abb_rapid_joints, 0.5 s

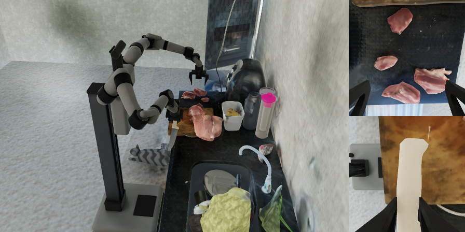R joints -49 46 -67 -135 20 66 -37, 311 8 238, -2 34 -94, 100 2 -2, 26. L joints -54 78 -49 -95 3 4 -77, 428 398 304, 0 -13 -99, -100 -3 0, 89. Camera 504 -1525 1339, -10 82 -56, 99 13 0
T_ROB_R: MoveAbsJ [-49.4,46.4,-67.0,-135.1,19.7,65.7,-37.3], vmax, fine, tool0;
T_ROB_R: g_MoveTo 26.2;
T_ROB_L: MoveAbsJ [-53.5,77.6,-49.1,-95.1,3.1,4.0,-76.7], vmax, fine, tool0;
T_ROB_L: g_MoveTo 89.2;

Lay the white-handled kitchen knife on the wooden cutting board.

T_ROB_R: MoveAbsJ [-45.7,9.9,-66.5,-116.7,20.1,82.8,-29.0], vmax, fine, tool0;
T_ROB_R: g_MoveTo 0.0;
